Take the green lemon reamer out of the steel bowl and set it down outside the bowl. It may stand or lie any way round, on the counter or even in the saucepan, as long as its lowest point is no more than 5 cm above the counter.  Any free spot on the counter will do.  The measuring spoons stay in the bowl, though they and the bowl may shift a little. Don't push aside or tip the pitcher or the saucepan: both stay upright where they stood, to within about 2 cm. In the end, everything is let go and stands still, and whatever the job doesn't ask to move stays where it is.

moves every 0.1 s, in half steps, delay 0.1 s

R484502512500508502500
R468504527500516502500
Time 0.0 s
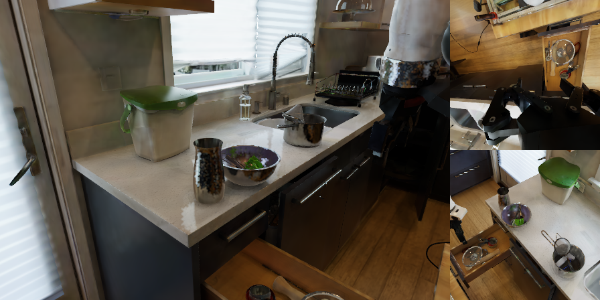C521 R590561392512597520422522441088e676483306

R447506545498526504500
R429506559498534504500
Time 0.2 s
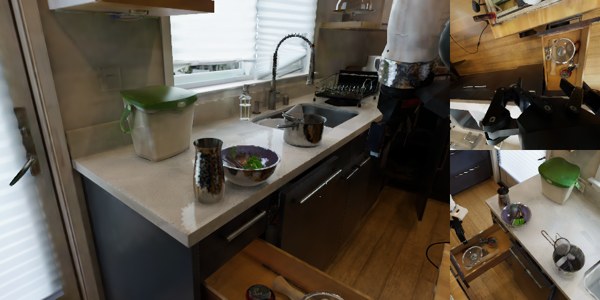C521 R588562394512597520419521445088e674481307

R423504561496534504500
R415506565494536506500
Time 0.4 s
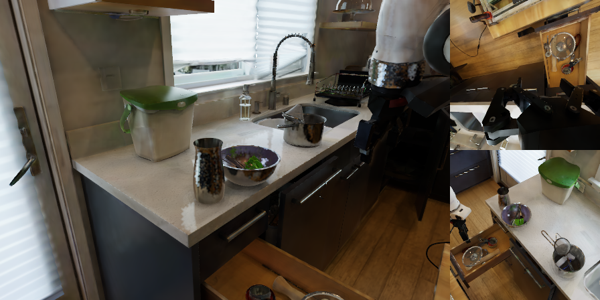C521 R584563398512597520415521452088e668478311

R411506567494538506500
R413506563494538506500
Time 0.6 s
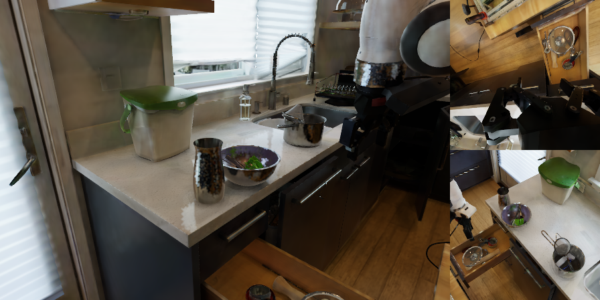C521 R579563403513598518411519459088e661474315

R411506563496538506500
R407506566496538508500
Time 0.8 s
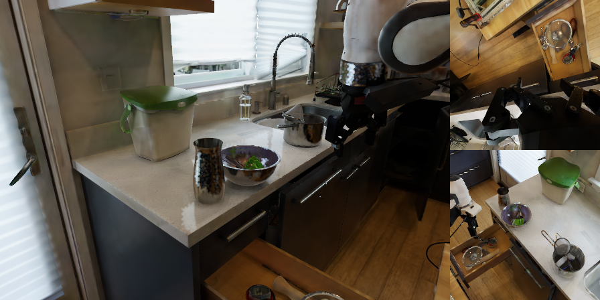C521 R574564407513598516407518467088e655471321

R411504563496536508500
R411504565494538508495
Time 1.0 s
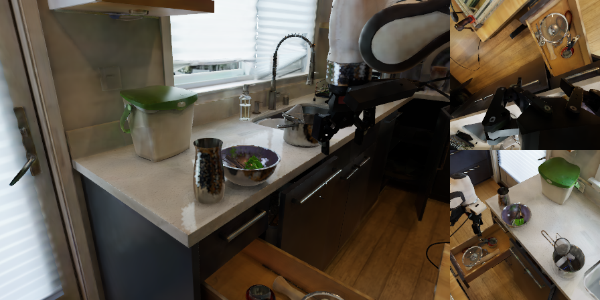C521 R568565411513598515404516475088e649470326

R411504567494540506495
R413504565496538506500
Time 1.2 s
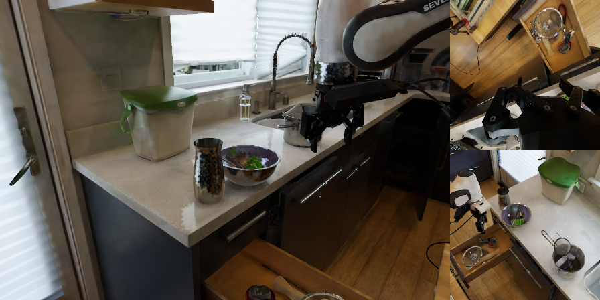C521 R563565415512598513402514484083e644469332

R411506567496538506500
R413506569496538506500
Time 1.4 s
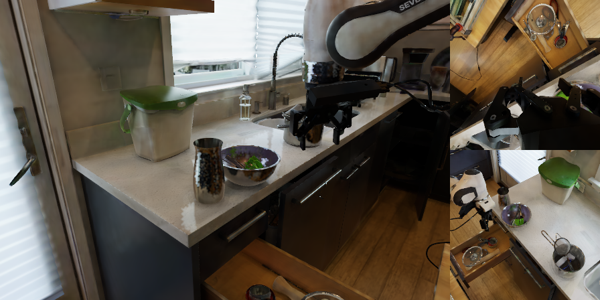C521 R557566419511599511401512493083e640468338

R419504569498536504500
R419504573498538504495
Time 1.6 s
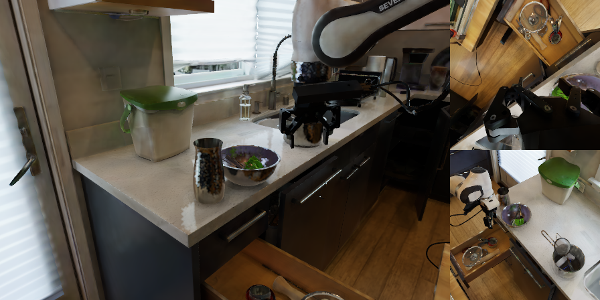C521 R552567423510599509401510502083e636468345

R417504573498538504495
R423502569498536502500
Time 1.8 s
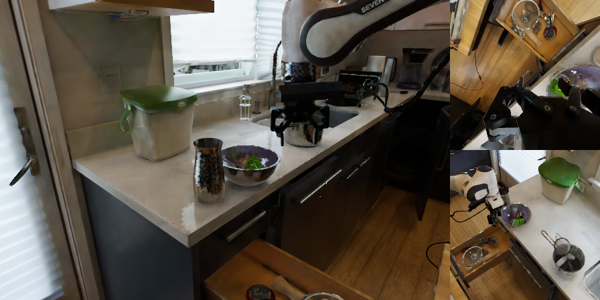C521 R546567428509599508401508511078e632469351

R423504569498538502500
R421504571496538502500
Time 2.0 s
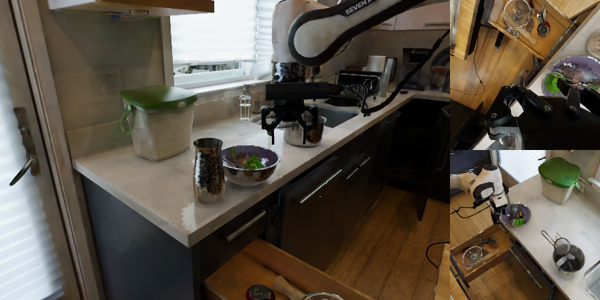C521 R541568432508599507402506519078e628471357

R425504567496536502500
R423508569496538502500
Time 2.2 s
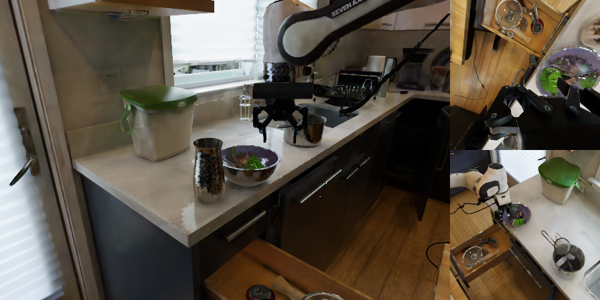C521 R536569437507600505404505528078e625473362

R425512567496538502500
R429512561496534502500
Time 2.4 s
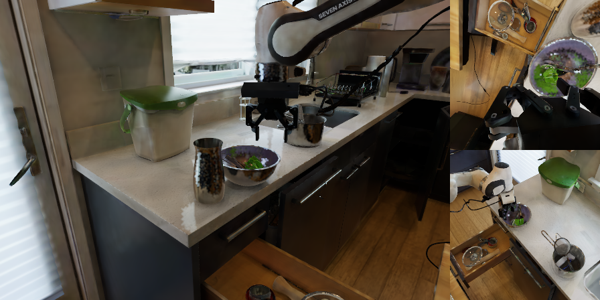C521 R531570441506600504407504537078e621476368

R447508545498524500500
R455508539498518498500
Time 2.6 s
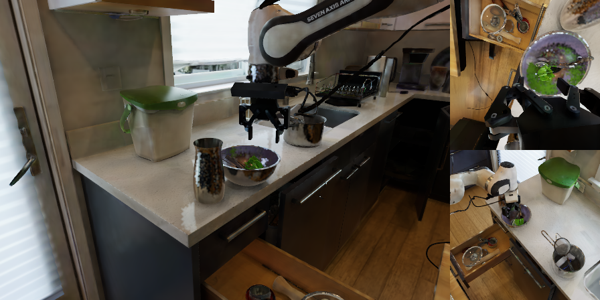C521 R526571445504600502410503543078e618478372

R463508535500512496500
R467506533500510496500
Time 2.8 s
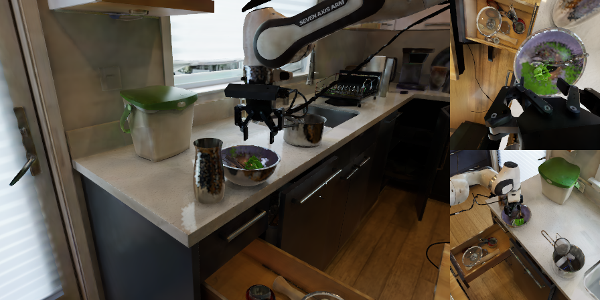C521 R524572447504600502411503546078e616480375

R471506530502508496500
R476506528502508496500
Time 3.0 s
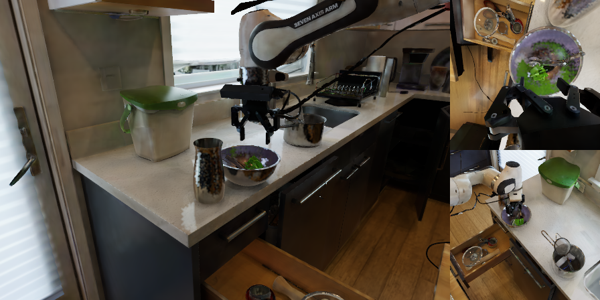C521 R521573448504600502412503547078e614482377

R484502522502506496500
R488500520
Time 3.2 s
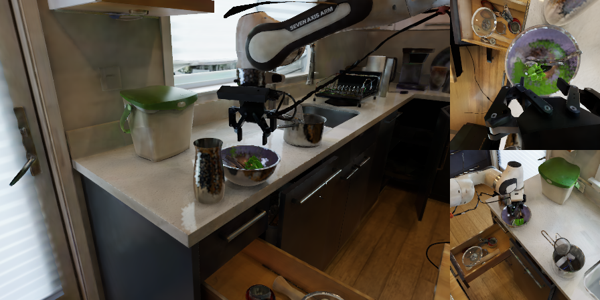C521 R520574450504600502412503548078e613484379

R490500518
R490502518
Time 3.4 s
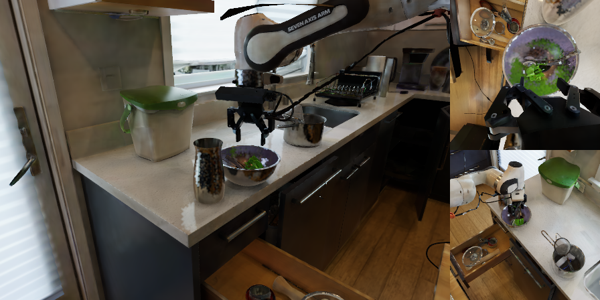C521 R519575451504600502412503548078e612484380

R488504518
R490504518
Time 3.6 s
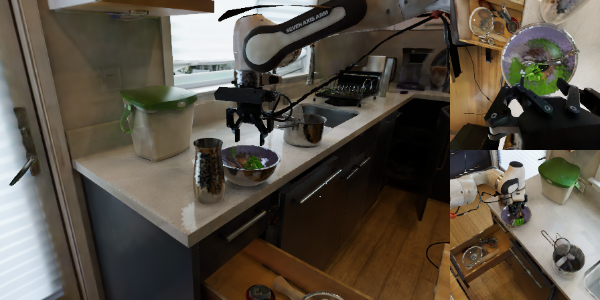C521 R518576451504600502412503548078e612485380

R494500514
R498496512
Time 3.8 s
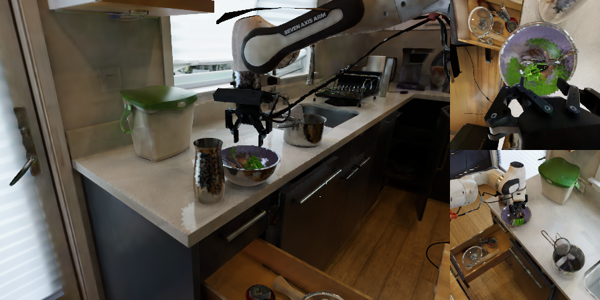C521 R518576452504600501412503548078e611486381

R500494510
R500492508
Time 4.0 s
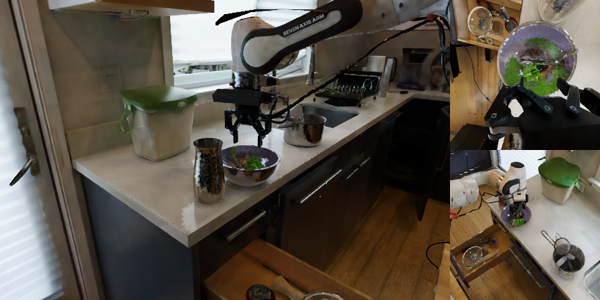C521 R518577452504600501412503548078e611486381

R500492508
R500494506
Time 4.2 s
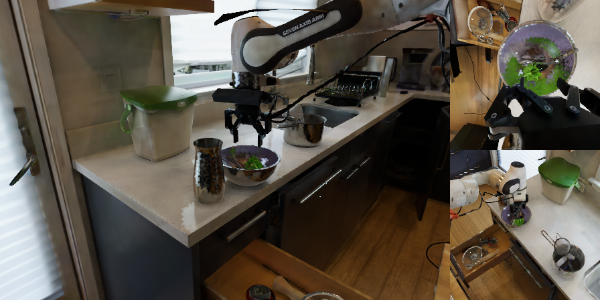C521 R518576452505600502413503549078e610486381

R500498504
hold
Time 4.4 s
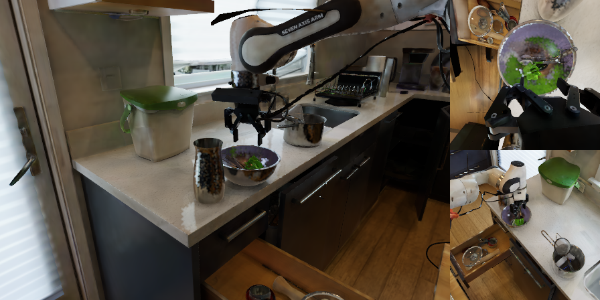C521 R518576453506600502413504549078e610487381

hold
hold
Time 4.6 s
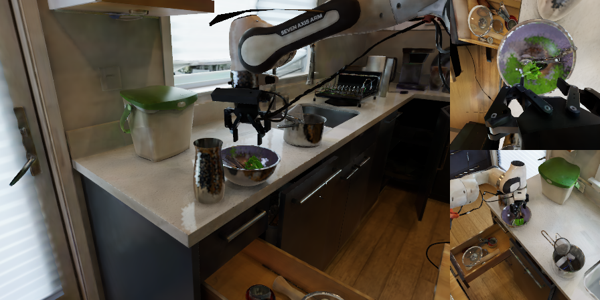C521 R518576453506600502413504549078e610487381

hold
hold
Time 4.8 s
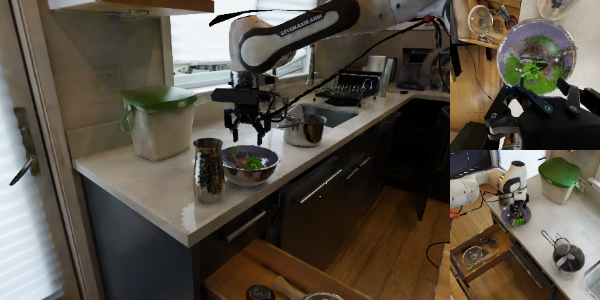C521 R518576453506600502413504549078e610487382

hold
R510512502
R522526504
R528554506
R530580505
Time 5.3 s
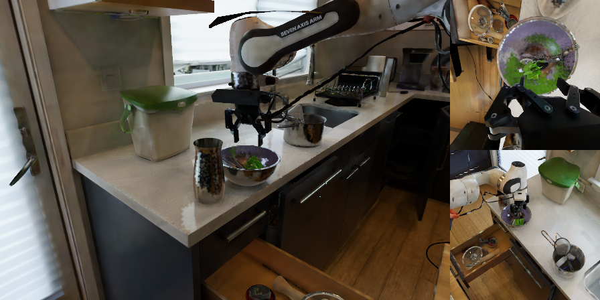C521 R519578454507600502414505550078e610487382

R522570504
R516570502
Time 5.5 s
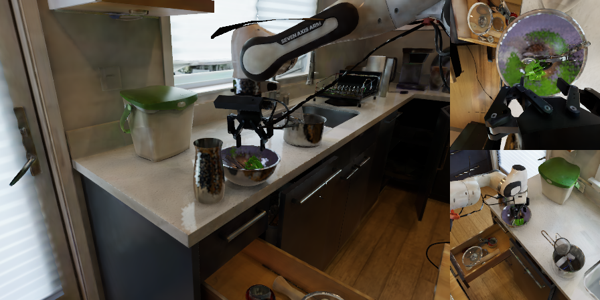C521 R521584454508600501414506550078e610488383

R510564502
R508556502
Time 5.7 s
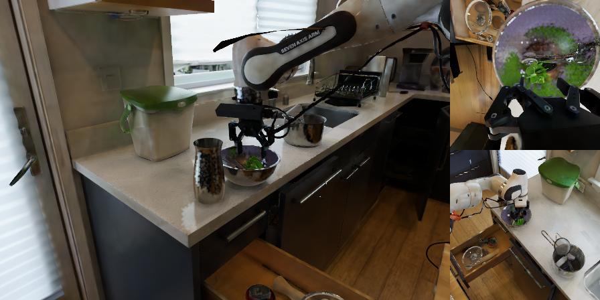C521 R522588454508600501414506550078e609488383

R506548502
R506534500
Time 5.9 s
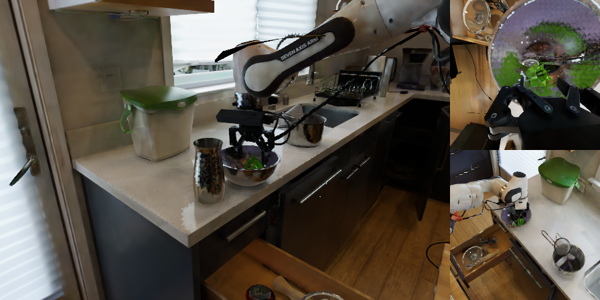C521 R522592454508600501413506550078e609489384

R504520500
R504512500
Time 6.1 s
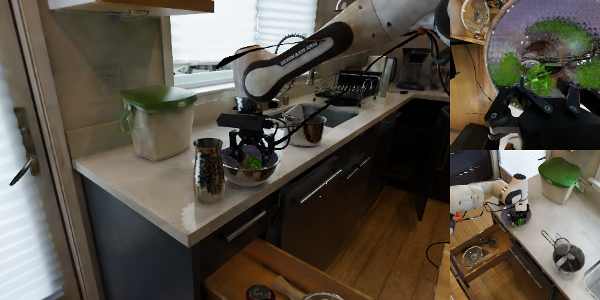C521 R522594454508600501413506550078e609490385

R504508500
R504506500502500506460
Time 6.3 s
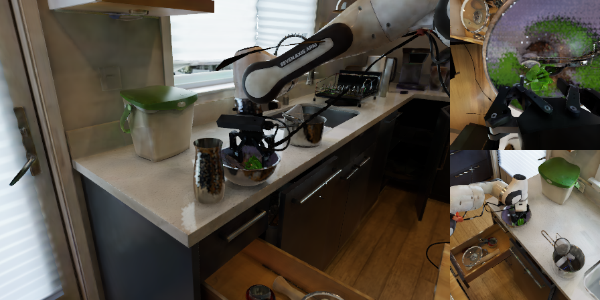C521 R522594454508600501413506550078e608490385

R504506500502500504460
R504506500502500504460
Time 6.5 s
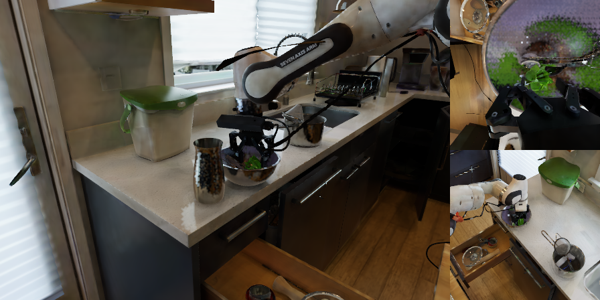C521 R522594454508600501413506550064e608490385

R504504500502500504460
R506506498502500504460
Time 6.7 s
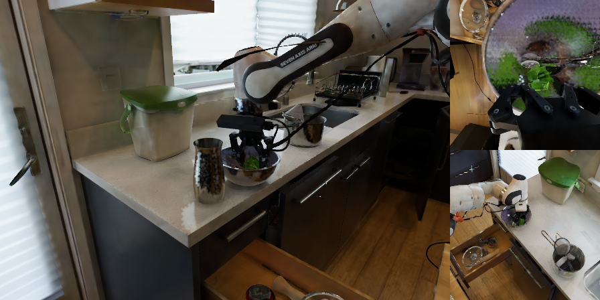C521 R522594455507600502413505550063e609490385

R508506498500500502460
R508506496500500502460
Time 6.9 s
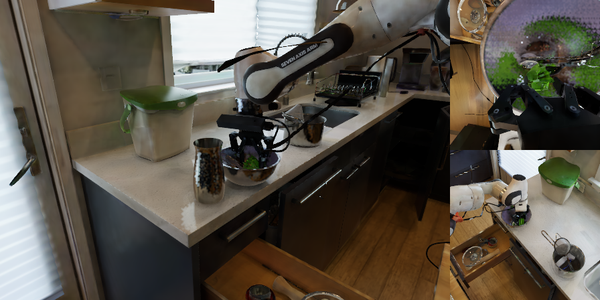C521 R521594455506600503413504550063e609489384

R508506496
R508506496
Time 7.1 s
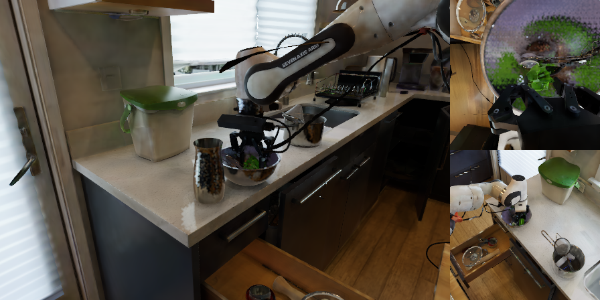C521 R522594455505600503413503550063e609489384

R508506496
R506506496
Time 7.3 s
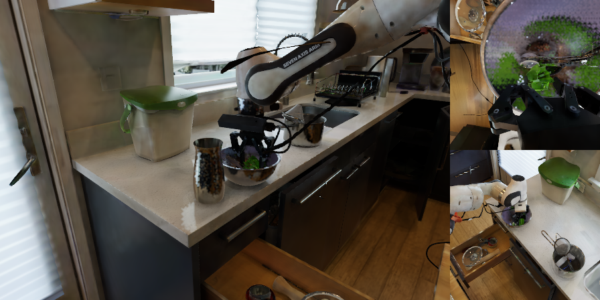C521 R522594455505600503413503550063e610489384

R504492494
R502478494
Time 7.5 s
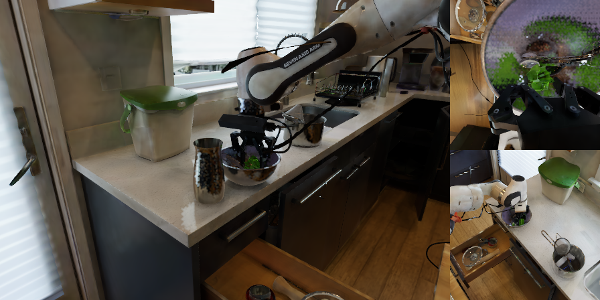C521 R522594455505600503413503550063e610488384

R500450494
R498424492
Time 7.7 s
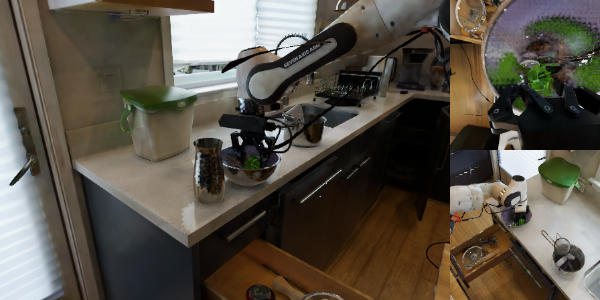C521 R523594455505600503413503550063e610488384

R494392492
R486368490
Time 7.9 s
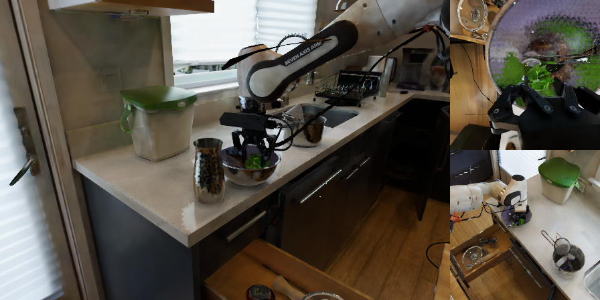C521 R524590455506600503414504550063e611487383

R482364490
R480372490
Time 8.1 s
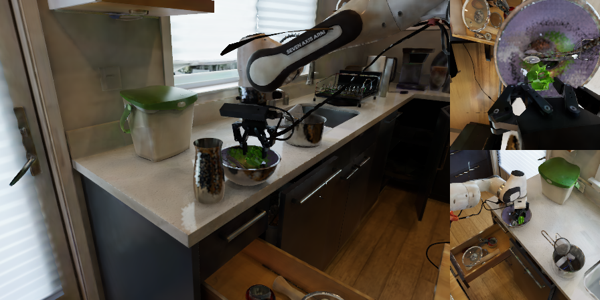C521 R523582455506600504414504551063e612485381

R482408490494496502490
R482440492494496502490
